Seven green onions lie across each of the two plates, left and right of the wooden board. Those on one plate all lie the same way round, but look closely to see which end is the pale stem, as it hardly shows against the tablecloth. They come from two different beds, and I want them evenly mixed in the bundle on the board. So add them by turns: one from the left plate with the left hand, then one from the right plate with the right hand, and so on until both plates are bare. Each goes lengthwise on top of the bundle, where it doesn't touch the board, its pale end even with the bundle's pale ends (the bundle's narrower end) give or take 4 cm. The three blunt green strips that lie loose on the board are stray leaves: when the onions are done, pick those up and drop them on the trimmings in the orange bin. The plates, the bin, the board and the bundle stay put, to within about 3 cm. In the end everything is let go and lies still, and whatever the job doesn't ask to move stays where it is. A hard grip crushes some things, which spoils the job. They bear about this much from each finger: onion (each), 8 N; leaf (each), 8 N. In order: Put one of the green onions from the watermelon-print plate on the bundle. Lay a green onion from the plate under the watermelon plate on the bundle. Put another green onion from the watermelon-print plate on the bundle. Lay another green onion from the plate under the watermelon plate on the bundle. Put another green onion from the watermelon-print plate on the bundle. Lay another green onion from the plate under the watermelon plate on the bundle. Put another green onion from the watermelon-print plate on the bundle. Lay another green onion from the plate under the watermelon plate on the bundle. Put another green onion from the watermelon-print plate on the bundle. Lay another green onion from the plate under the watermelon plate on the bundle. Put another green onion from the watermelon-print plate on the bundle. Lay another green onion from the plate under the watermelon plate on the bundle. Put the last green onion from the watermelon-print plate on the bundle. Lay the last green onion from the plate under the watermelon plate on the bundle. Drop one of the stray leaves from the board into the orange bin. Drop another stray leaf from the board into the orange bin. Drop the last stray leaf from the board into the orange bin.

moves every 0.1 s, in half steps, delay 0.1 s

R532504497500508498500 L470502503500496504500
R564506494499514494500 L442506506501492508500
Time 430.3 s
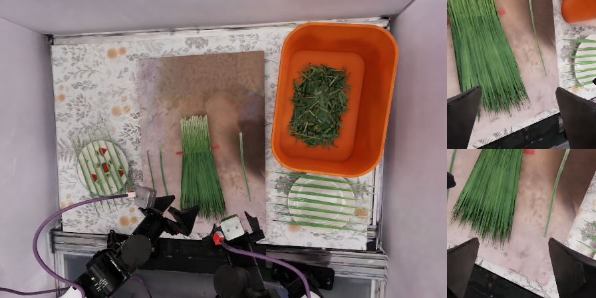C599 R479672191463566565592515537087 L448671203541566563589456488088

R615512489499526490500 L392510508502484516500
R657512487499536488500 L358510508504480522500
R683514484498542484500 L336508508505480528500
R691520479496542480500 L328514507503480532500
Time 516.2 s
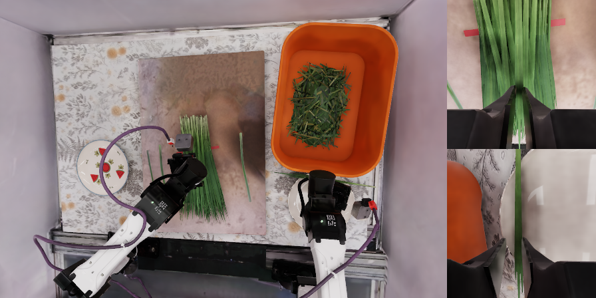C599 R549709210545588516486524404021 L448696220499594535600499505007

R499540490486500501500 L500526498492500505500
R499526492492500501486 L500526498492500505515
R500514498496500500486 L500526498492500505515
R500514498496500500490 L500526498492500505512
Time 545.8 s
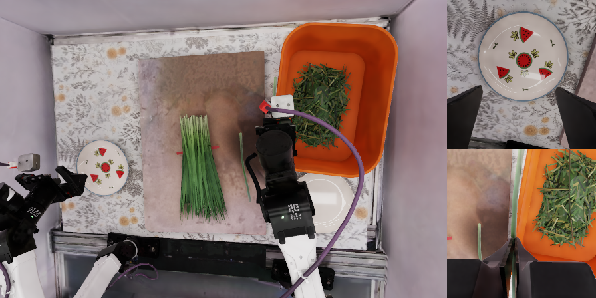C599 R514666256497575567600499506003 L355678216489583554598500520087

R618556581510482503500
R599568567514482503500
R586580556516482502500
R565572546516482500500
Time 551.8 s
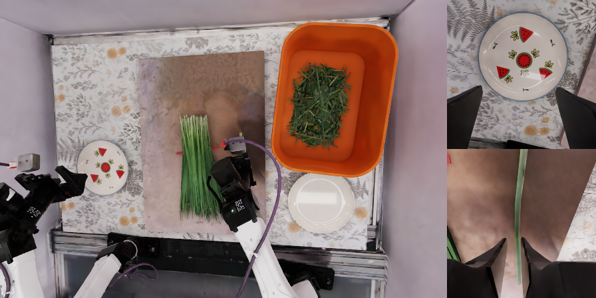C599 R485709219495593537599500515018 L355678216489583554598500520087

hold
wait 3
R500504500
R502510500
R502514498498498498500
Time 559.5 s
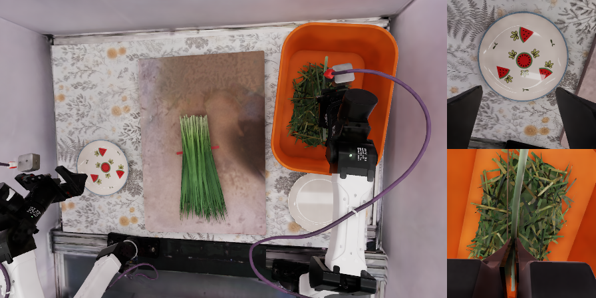C599 R542690270491578561599500514003 L355678216489583554598500520087

R500496500500500500516
R500496500500500500512
R500496502
R500494502
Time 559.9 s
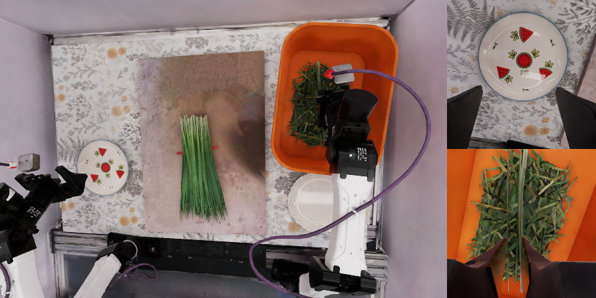C599 R542691269491579561599500514018 L355678216489583554598500521087

R500494504
R500494504
R505470485502500500540
R507446465502500500540
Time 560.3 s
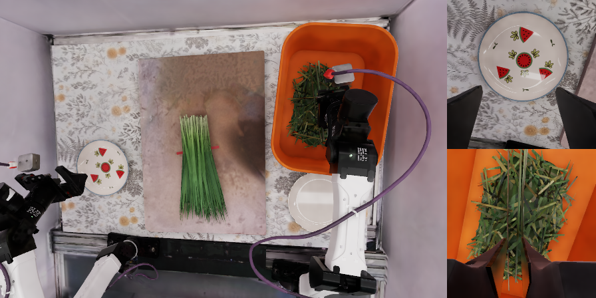C599 R542690269491579561599500514028 L355678216489583554598500521087

R510402433502500500540
R513360404504500500531
R516346394504500500526
R516360394502498500514
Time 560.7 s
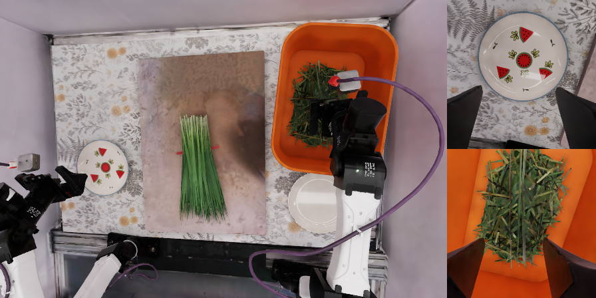C599 R544674260492577563599499513086 L355678216489583554598500521087

R511406410
R507442429492496501500
R503476451490496501500
R501490468492496501500
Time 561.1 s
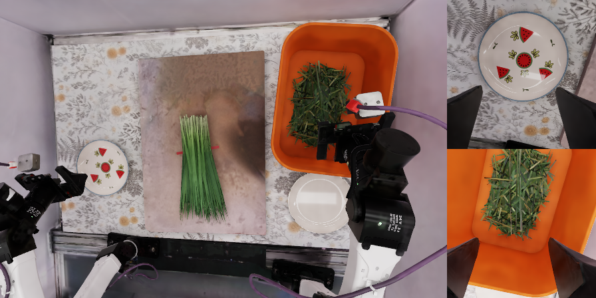C599 R546661250492577563599499513087 L355678216489583554598500521087

R500492480
R501488488
R501488492
R501486494
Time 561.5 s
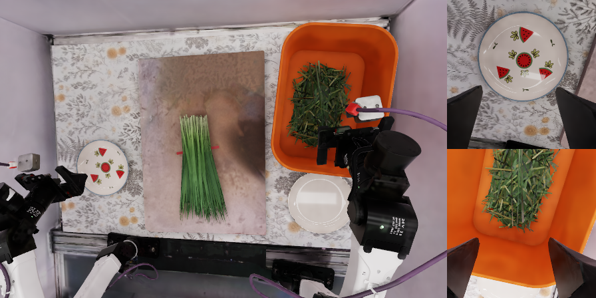C599 R545661248492579560599500513087 L355678216489583554598500521087

R502486496
R500488496
R500490498
R498494500
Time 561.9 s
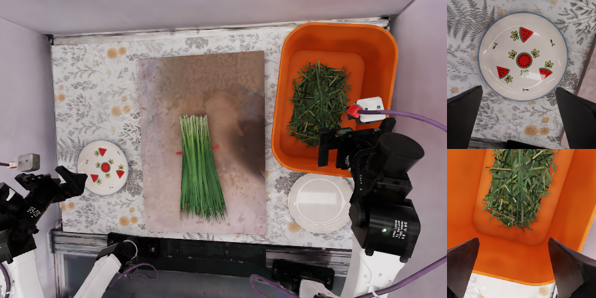C599 R546660248491579561599500514087 L355678216489583554598500521087

hold
hold
hold
hold
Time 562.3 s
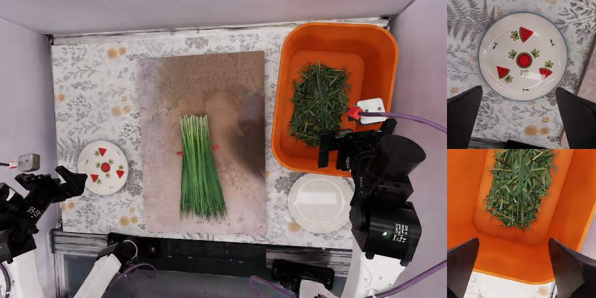C599 R546659247491578562599500515087 L355678216489583554598500521087

hold
hold
hold
hold
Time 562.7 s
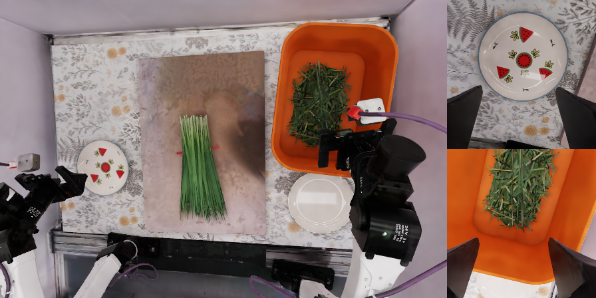C599 R546659248491578562599500515087 L355678216489583554598500521087

R500504502
hold
hold
R500504502
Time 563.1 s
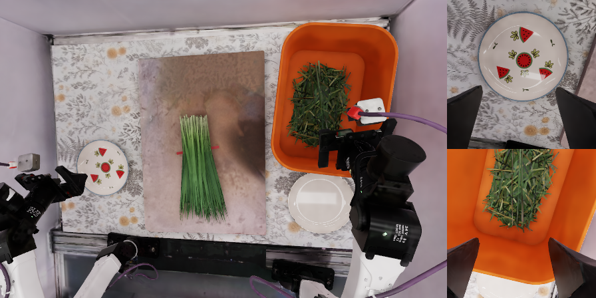C599 R546659248491578562599500515087 L355678216489583554598500521087

R500504502
hold
R500504502
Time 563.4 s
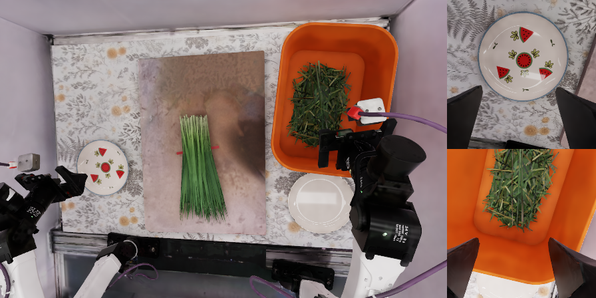C599 R546659248491578562599500515087 L355678216489583554598500521087

R500504500
R500504502
done
